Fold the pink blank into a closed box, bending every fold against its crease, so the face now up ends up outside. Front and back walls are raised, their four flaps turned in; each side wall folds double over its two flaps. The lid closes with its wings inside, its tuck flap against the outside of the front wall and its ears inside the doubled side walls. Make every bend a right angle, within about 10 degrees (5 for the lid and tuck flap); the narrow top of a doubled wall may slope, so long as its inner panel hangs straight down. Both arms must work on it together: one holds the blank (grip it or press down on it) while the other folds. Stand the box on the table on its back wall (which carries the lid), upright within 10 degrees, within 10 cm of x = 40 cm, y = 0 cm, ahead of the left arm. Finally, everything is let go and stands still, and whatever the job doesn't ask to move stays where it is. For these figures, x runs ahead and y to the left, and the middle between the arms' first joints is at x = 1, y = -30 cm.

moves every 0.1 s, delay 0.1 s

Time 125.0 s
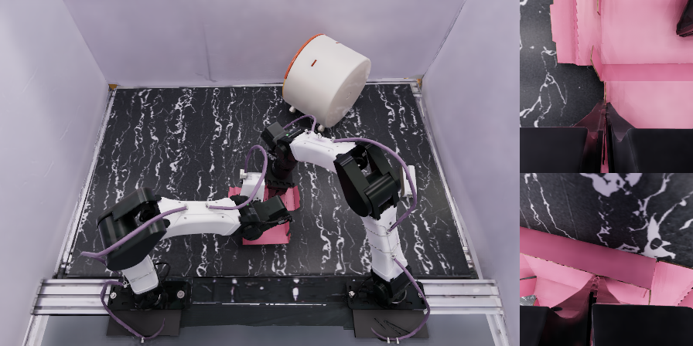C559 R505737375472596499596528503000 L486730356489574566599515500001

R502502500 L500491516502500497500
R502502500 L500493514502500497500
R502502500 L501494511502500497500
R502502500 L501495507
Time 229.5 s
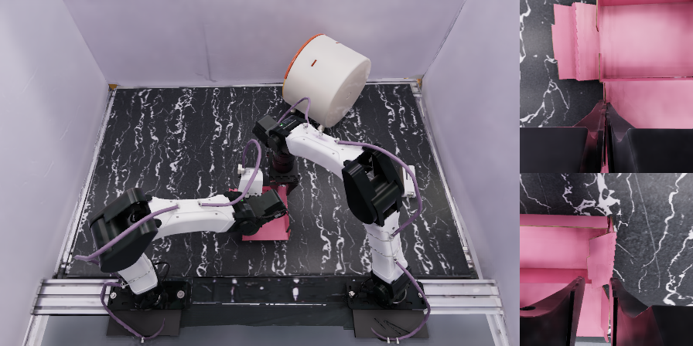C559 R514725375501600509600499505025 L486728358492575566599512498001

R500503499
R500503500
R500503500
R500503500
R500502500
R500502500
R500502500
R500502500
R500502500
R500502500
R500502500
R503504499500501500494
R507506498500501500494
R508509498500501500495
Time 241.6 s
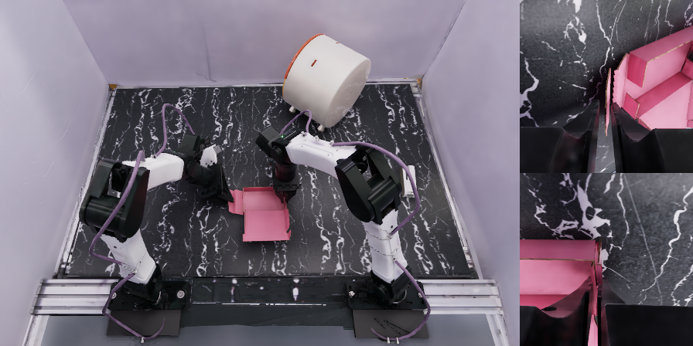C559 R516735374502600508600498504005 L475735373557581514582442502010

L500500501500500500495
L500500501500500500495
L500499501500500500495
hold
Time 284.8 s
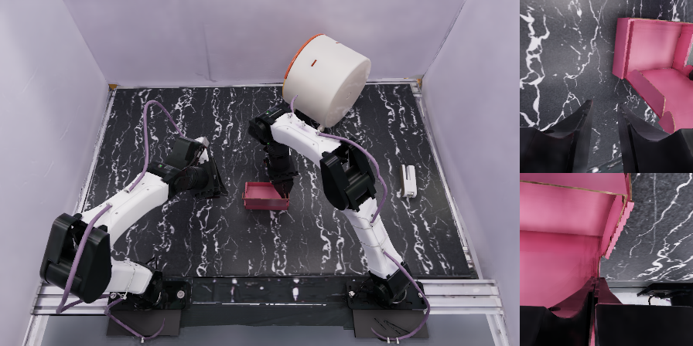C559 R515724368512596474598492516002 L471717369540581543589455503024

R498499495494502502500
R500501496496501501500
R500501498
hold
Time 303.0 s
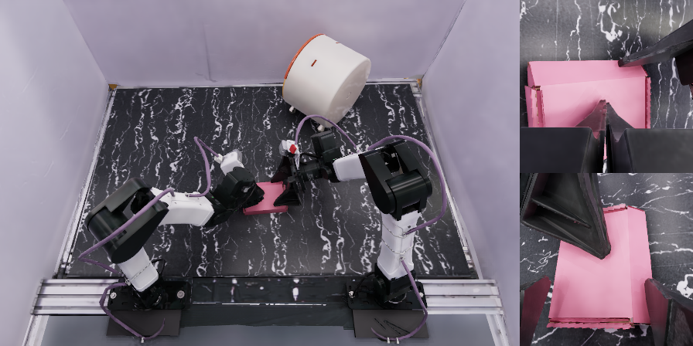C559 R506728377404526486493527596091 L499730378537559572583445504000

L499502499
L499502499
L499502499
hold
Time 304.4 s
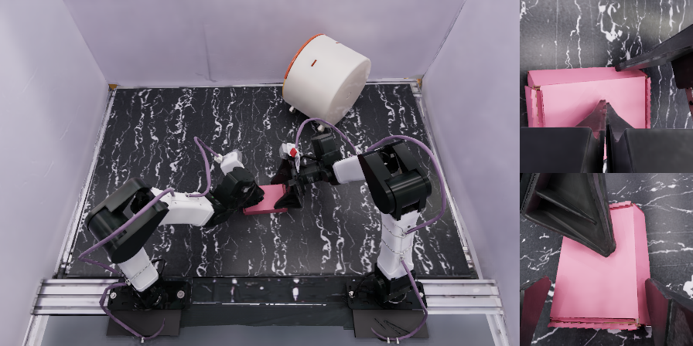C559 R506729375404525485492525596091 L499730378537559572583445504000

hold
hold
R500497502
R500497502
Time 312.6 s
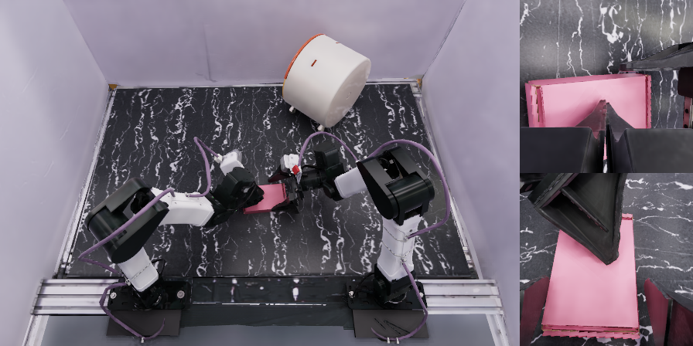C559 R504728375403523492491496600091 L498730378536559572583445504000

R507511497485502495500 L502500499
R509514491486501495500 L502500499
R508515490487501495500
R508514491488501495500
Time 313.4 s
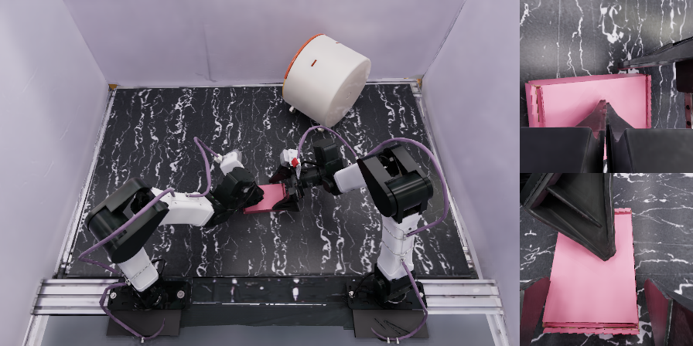C559 R505729375403524490492508599091 L498730378536559572583445504000

R502505495496500498500
R501502498
hold
R499499502
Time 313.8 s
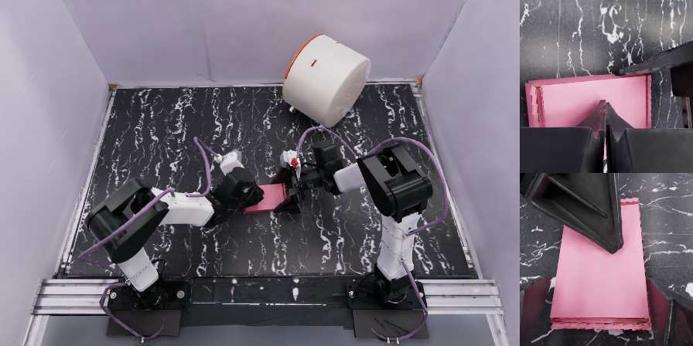C559 R506731374404526489492513599091 L498730378536559572583445504000

R499499502
R499499502
R499499502
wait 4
R499499501501500500495
R499499501501500500495
R500499501501500500493
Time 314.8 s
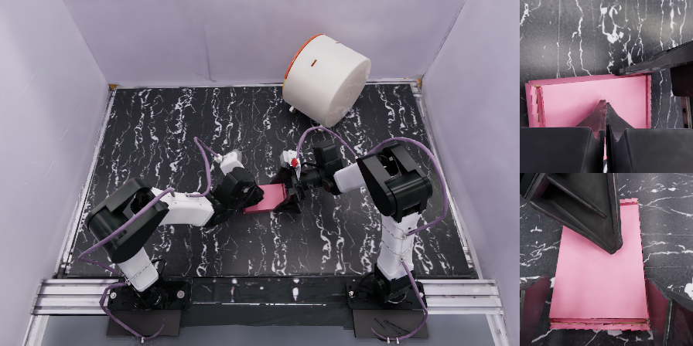C559 R506731374404525489492512599087 L498730378536559572583445504000

R500500500501500500493
R500500499500500500493
R500500499500500500493
R500500499500500500495
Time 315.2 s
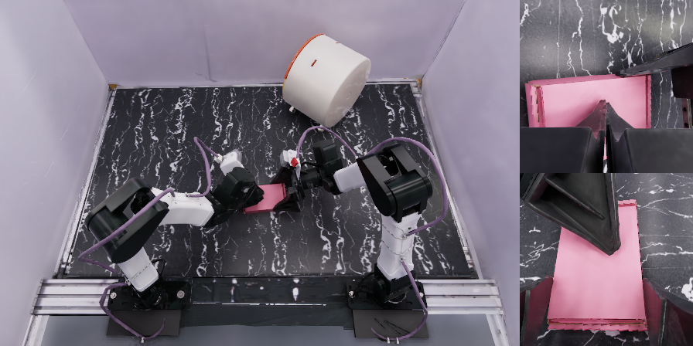C559 R506731374404525490492512599083 L498730378536559572583445504000

R500500499500500500495
R500500499500500500506
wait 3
L501496500
L501493500
L500487500
L499481500
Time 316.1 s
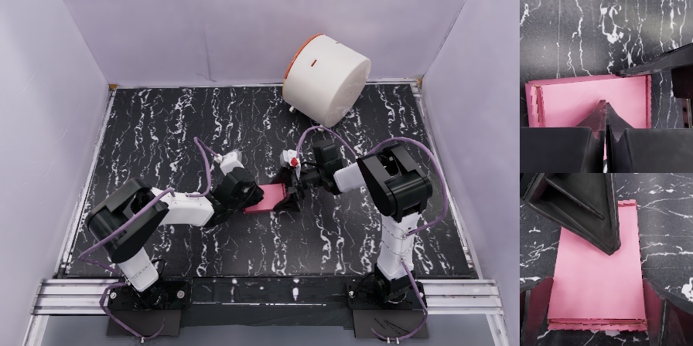C559 R506731374404525490492512599083 L498730378536559572583445504000

L498476500
L497471501
L499471504502500497500
L502472507504500496500
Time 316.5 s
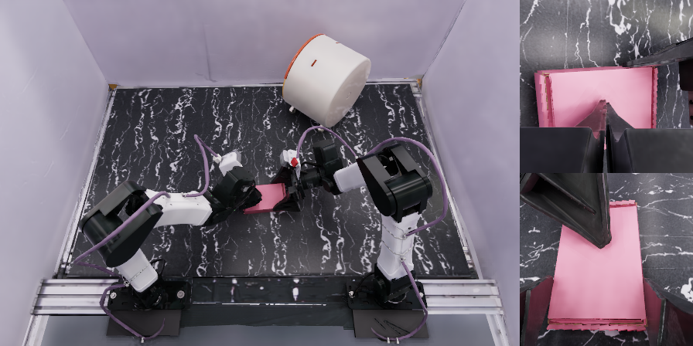C559 R505730375404525490492511599082 L496730375534565568586449506000

L505472510506499494500
L507471512507499494500
L507471512507499494500
L507471512507499494500
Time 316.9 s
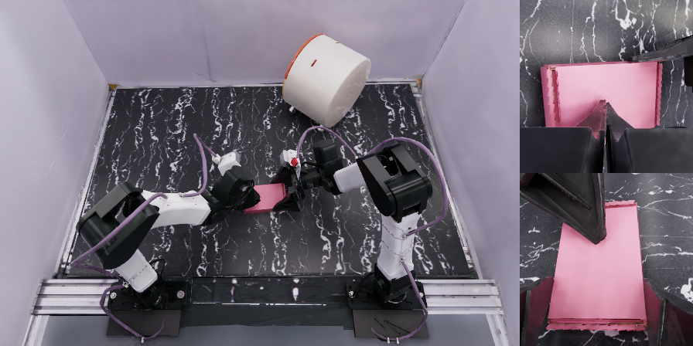C559 R505730375404525490492511599082 L495730375534566567586450506000

L507472512507499494500
L509472513508499493500
L511472515508499492500
L512475514508499493500
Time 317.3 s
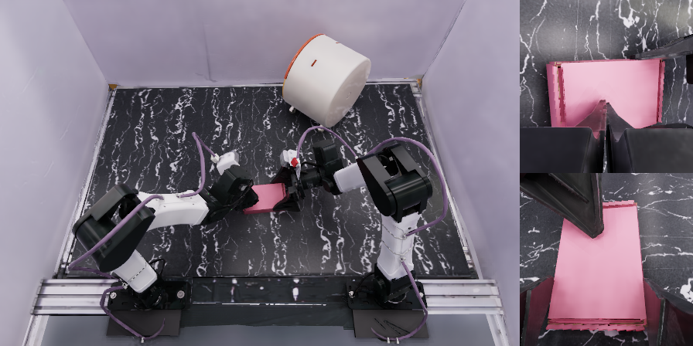C559 R505730375404525490492511599082 L495728375534566567586450506000

L510481511506499494500
L507489508505499496500
L503494504503499497500
L502497502
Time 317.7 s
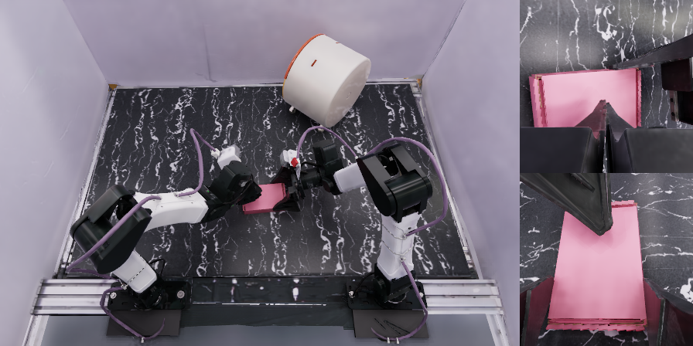C559 R505730375404525490492511599082 L497724378536561571584446504000

hold
hold
L499503499
L498503498
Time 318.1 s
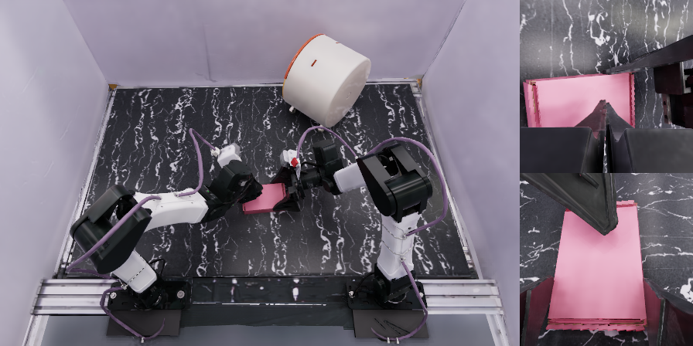C559 R505730375404525490492511599082 L498723378537559572583445503000

L498503498
L499504498
L499504498
L498504498
L498503498
R501501499499500499490 L498503498
L499503498
L498503498
L498503498
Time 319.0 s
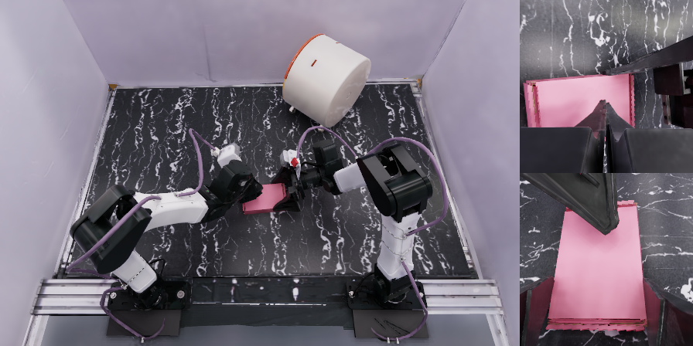C559 R505730375404525490492511599081 L498723378537559572583444503000

R500501499500500500504 L498503498
L500502499
R500501500500500500490
hold
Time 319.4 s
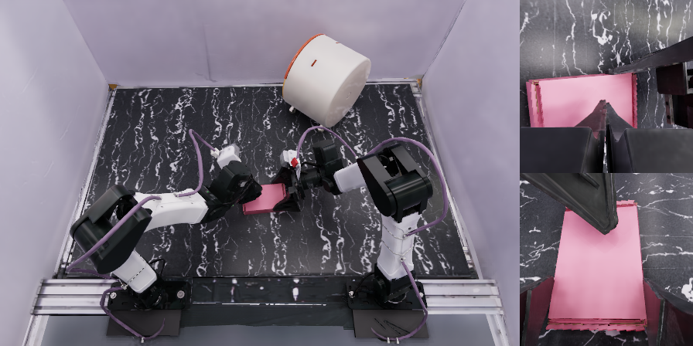C559 R506730374404525490492511599081 L497723378536560572583445504000

R500500500500500500504
R500501500500500500506 L494488500498498501540
L488476501496496502540
R500496500 L482465503494494502540
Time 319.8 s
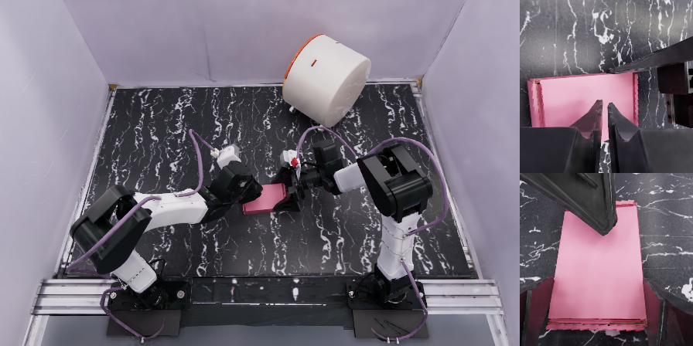C559 R506730374404525490492511599081 L496723377535562570584446505038

R500492500 L479455508493492501517
R494479499507502498500 L474458509491491502514
R488467499513504497500 L470468504488491504507
R482457502520506497500 L467476501485491506500
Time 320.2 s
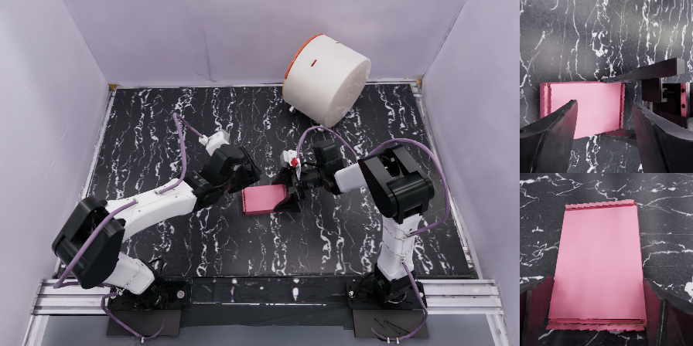C559 R506730373404527490494512599081 L490709381530563572583445514054

R475452507525506498500 L466478499484491506500
R473458512526507498500 L466479499484490505500
R473466514525509498500 L465481499484490504500
R472472516525510497500 L465488498484490504500
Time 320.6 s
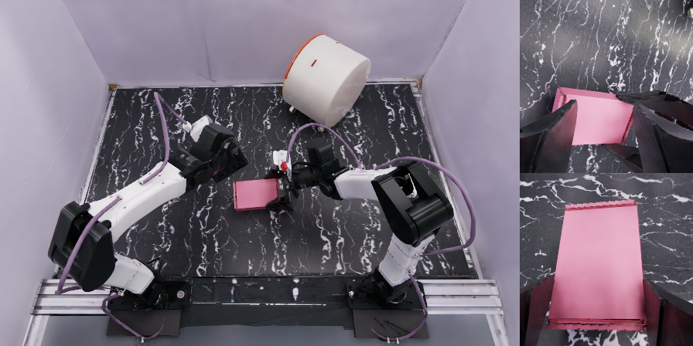C559 R499718371405532499496493600081 L481701384519571567582451529054

R471472518527510498500 L466493497483490504500
R469469520529510499500 L467499497483490504500
R467464523531510500500 L469503498482490504500
R464460526533510502500 L469506499482490504500
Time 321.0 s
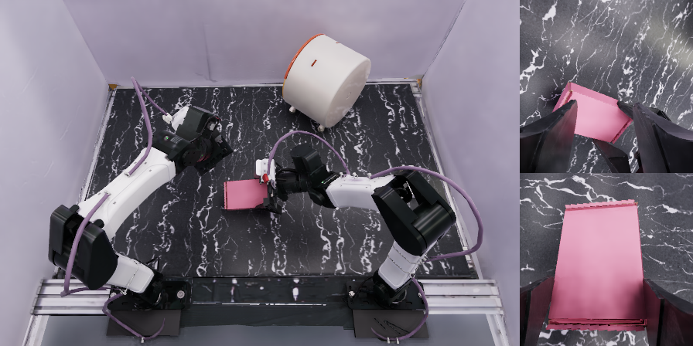C559 R492718370409540509499478597081 L470696386509579561579457544054

R460454529535510503500 L469506500482490504500
R456453533536510505500 L469505500483490504500
R454456534536510505500 L469503500483490503500
R453463534534510505500 L470503500483490503500
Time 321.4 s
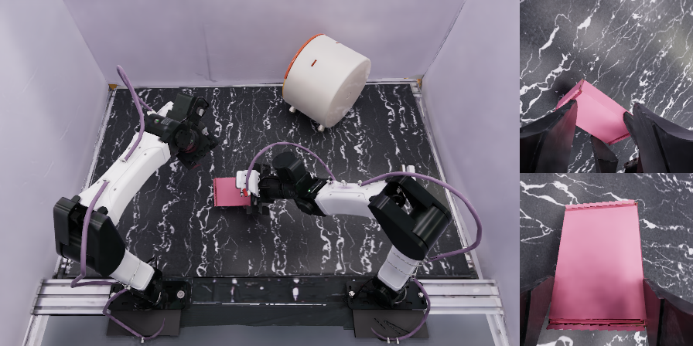C559 R482714371412542524501452588081 L458696388498587550574468559054

R453472533533510504500 L470503500483490503500
R452473531532510504500 L470505501483490503500
R451469531533510506500 L470506502482490503500
R451466530533510507500 L469506503482490503500
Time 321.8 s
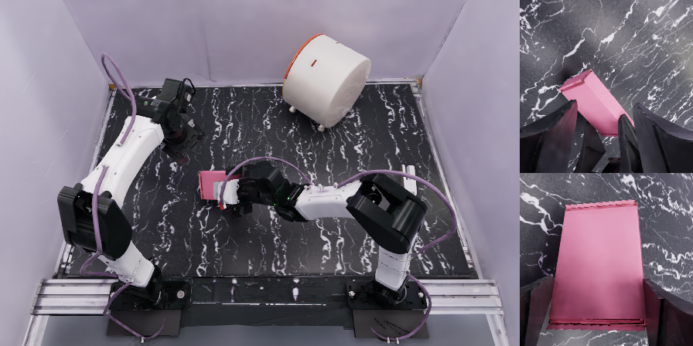C559 R471717375416542536499434575081 L449695391490592539567477571054

R451463529533510508500 L469506504482489503500
R452464528533510508500 L469506503483489503500
R452465527532510508500 L469506503482489503500
R454468526532510508500 L468506502482489503500
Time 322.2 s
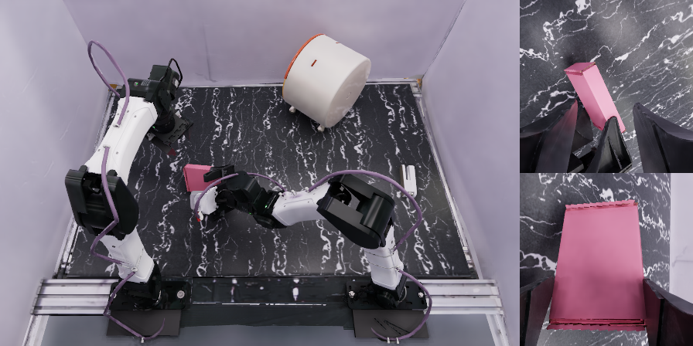C559 R458718379420535548498418557081 L440695396484595527559487580054

R456470525532510508500 L467505503482489504500
R460472523530510508500 L476506496485492503500
R465471521527509509500 L485506491488495503500
R470469518524508510500 L494505487491498502500
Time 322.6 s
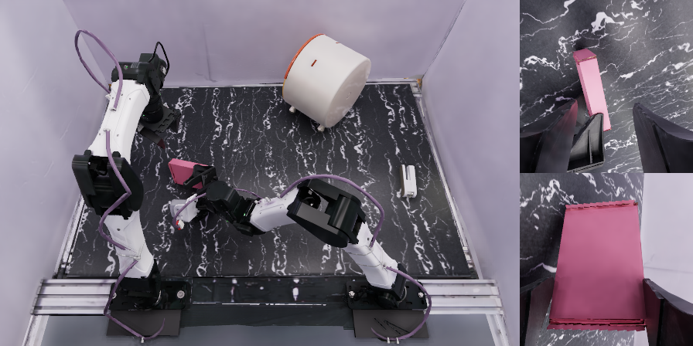C559 R447721383423526558495407536081 L432696399480597516551496586054

R479465515519507511500 L497503490493499502500
R482465513517506512500 L498503493494499501500
R483467511515505512500 L498503494495499501500
R481469510514505512500 L498503495496500501500
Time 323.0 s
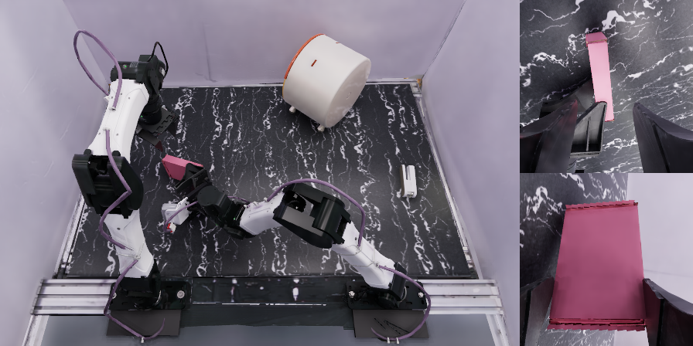C559 R443720385425520563495403524081 L432695398480597513551499586054

R482473508513504511500 L499504497497500501500
R483474507512504511500 L499503499
R484473507512504511500 L499501500
R484472508511504512500
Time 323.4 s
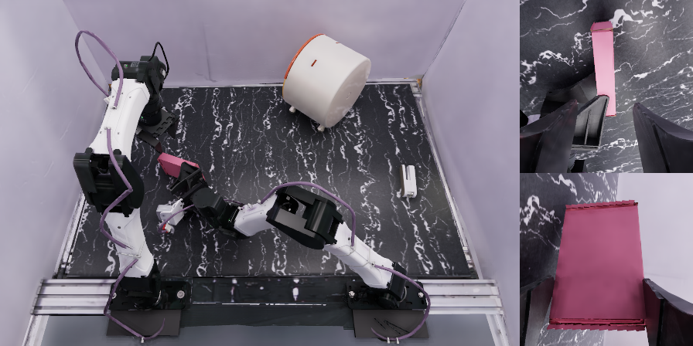C559 R440721386426516565493402517081 L431697397479597509550503586054

R488472506510504512500
R491471505508503512500
R493471504507503513500
R493471504506502513500
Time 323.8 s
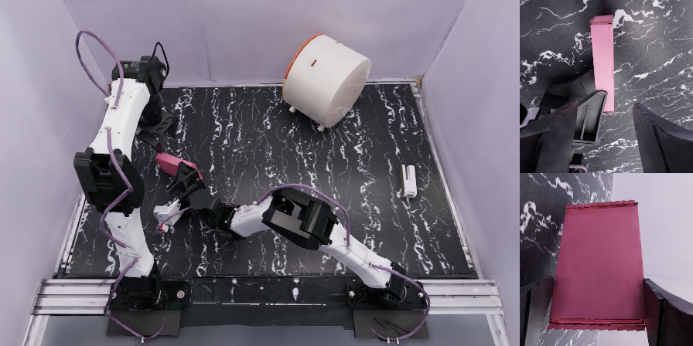C559 R439721387427515566493401514081 L431697397479597509550503586054

R493471504505502513500
R493472503505502513500
R494474503505502512500
R496480502504502510500
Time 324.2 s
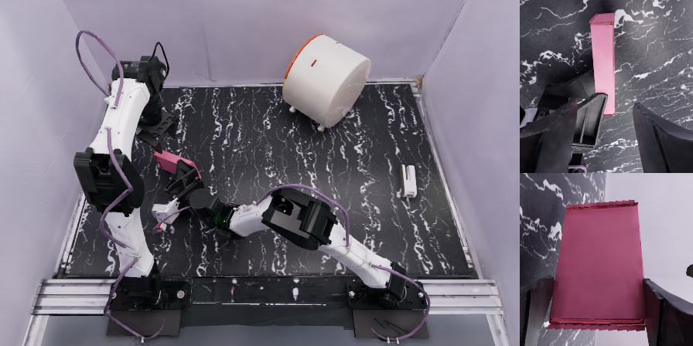C559 R437719388427510567497401512081 L431697397479597509550503586054

R498486501502501507500
R499492500501500504500
R500495500
R500498500
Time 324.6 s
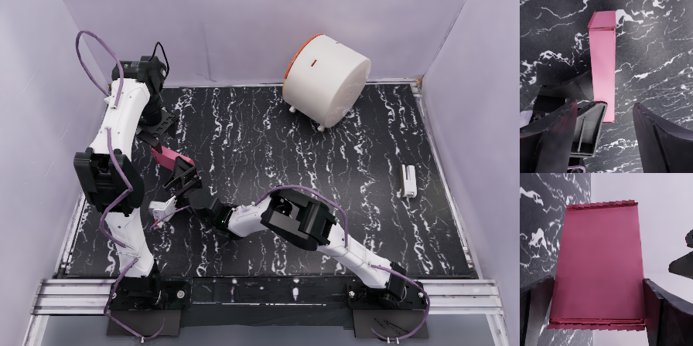C559 R437715388427504569503400509081 L431697397479597509550503586054

hold
hold
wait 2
L497511501501498499493
L494520502502496498493
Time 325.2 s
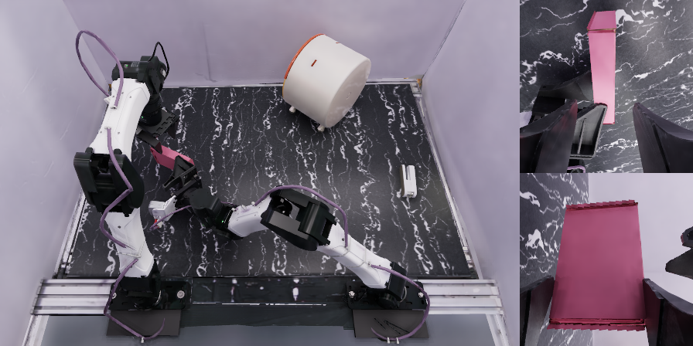C559 R437714388427503569504400508081 L431697397479597510550502586054

L494522501502496497495
L493521501502496497500
L496514504504497497500
L499512503504498497500
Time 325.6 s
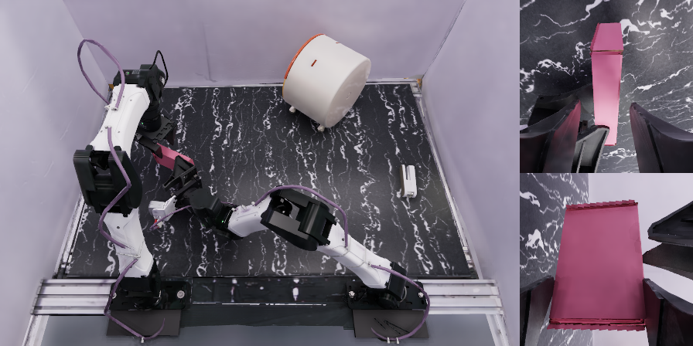C559 R437714388427503569504400508081 L429704397478597508548504588048

L501508501503499497500
L501507500503499497500
L500506500503499498500
L500507499
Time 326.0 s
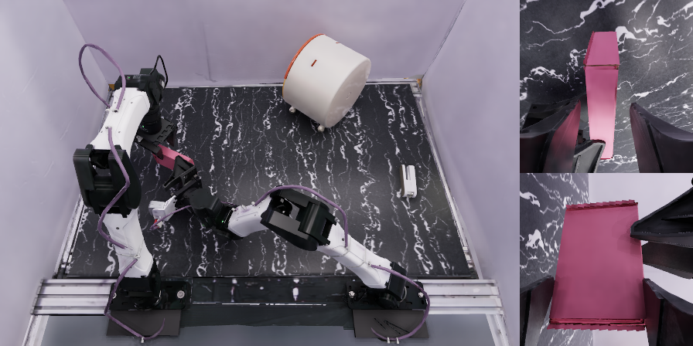C559 R437714388427503569504400509081 L428708398479597510547502588048

L499507499
L499507499
L498508498
L499505497
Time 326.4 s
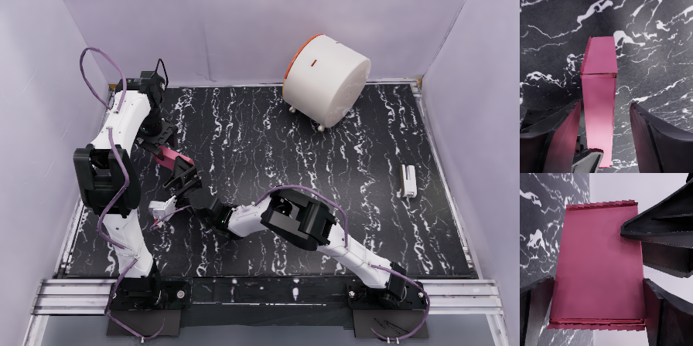C559 R437715388427503568504400509081 L428710399479597511547501588048

L500503496
L501501496
L501500495
L501500495
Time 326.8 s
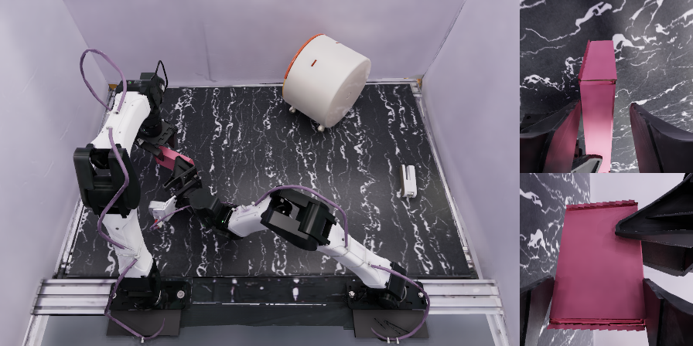C559 R437715388427503568504400509081 L428711399479597511547500588048

L501500495
L501499495
L501498498
L501499499
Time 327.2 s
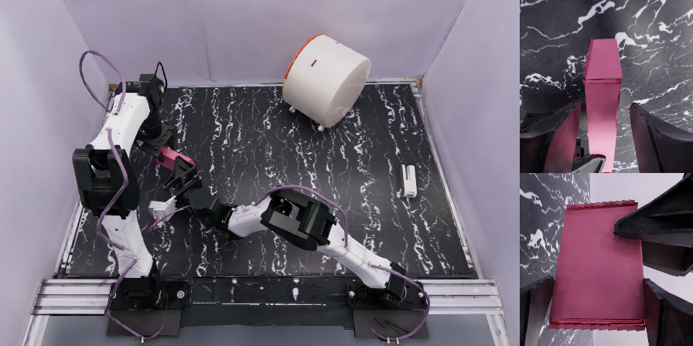C559 R437715388427503568504400509081 L428711398480597511546500589048

hold
hold
hold
hold
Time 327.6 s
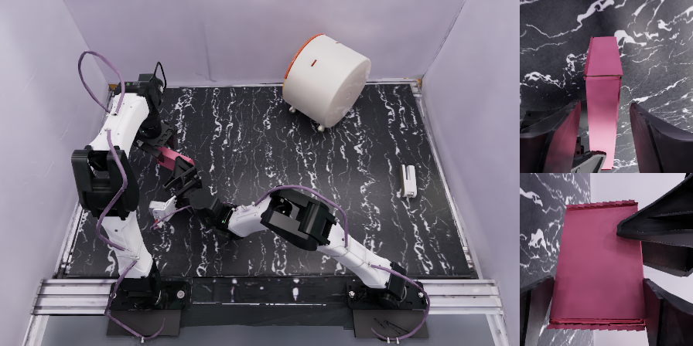C559 R437715388427504568504400509081 L428711398480597511547499589048

hold
L500501500499501500495
L500501500499501500495
L500501500499501500495
L500501500499500500495
L500501500499500500495
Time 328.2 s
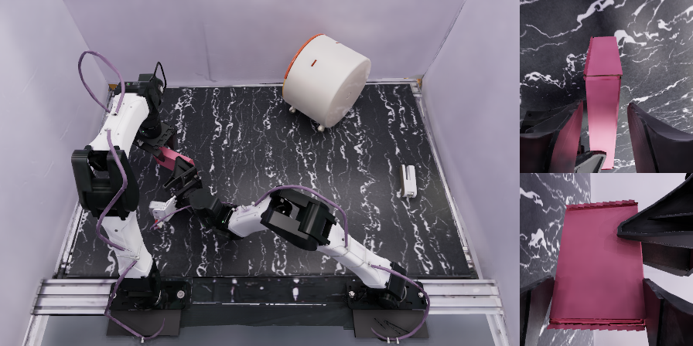C559 R437715388427504568504400509081 L428711398480597511547499588043

L500500500499500500495
L500501500499500500495
L500500500499500500495
L500500500499500500495
